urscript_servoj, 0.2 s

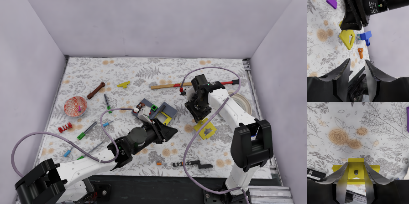R joints 17 112 87 -61 -5 -20, 335 -197 78, 5 9 -99, 61 -79 -4, 26. L joints -54 82 37 30 -4 -65, 239 -59 184, 63 -74 -25, -20 -46 86, 26. Camera -5 10 909, 46 2 -89, 2 -100 0
servoj([0.3023, 1.9586, 1.5177, -1.0621, -0.0795, -0.3412]) # right
rq_move(185) # right
servoj([-0.9478, 1.4301, 0.6508, 0.5308, -0.0681, -1.1306]) # left
rq_move(183) # left

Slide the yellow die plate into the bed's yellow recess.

servoj([0.2932, 1.8926, 1.6278, -1.1205, -0.2145, -0.1352]) # right
rq_move(255) # right
servoj([-0.9496, 1.4301, 0.6508, 0.5307, -0.0723, -1.1306]) # left
